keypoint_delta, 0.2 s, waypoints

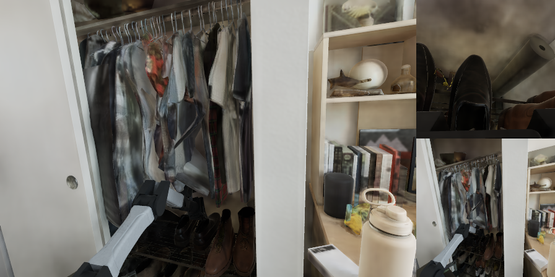R -63 609 981, 45 57 68, 89 -34 -30, 34. Camera 492, -1 18 98, 100 6 0

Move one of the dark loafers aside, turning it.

R506524495496503500504500497
